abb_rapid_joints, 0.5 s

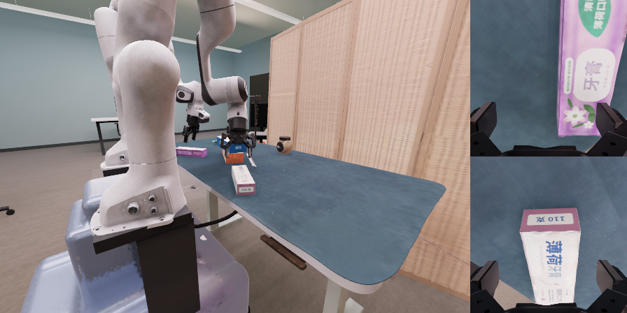R joints 3 11 24 -142 -24 124 -60, 339 -130 82, -25 -43 -87, 88 -48 -1, 85. L joints -1 -6 13 -166 29 149 -9, 294 335 81, -17 19 -97, -77 -64 1, 85. Camera -71 -750 291, 52 81 -27, 84 -54 0
T_ROB_R: MoveAbsJ [3.3,11.3,23.7,-142.2,-24.2,123.8,-60.0], vmax, fine, tool0;
T_ROB_R: g_MoveTo 84.9;
T_ROB_L: MoveAbsJ [-0.8,-6.5,13.2,-165.7,28.8,148.7,-8.9], vmax, fine, tool0;
T_ROB_L: g_MoveTo 84.6;

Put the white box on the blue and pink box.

T_ROB_R: MoveAbsJ [2.6,9.1,23.1,-145.5,-26.6,125.7,-61.9], vmax, fine, tool0;
T_ROB_L: MoveAbsJ [-0.8,-6.7,13.1,-165.8,28.9,148.7,-9.0], vmax, fine, tool0;
T_ROB_L: g_MoveTo 84.9;
